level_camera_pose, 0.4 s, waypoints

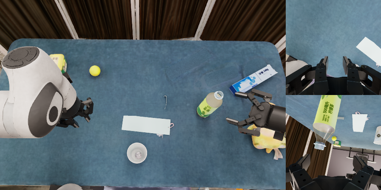R 303 624 207, -78 45 43, -40 17 -90, 85. L -206 646 165, 8 99 -13, 86 0 52, 31. Camera 859, 0 93 37, 100 0 0
R576656302422545543460517410085 L449661291508599487586500552031

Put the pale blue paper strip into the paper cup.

R567646309417556506506520402085 L429654301506599489586500551031
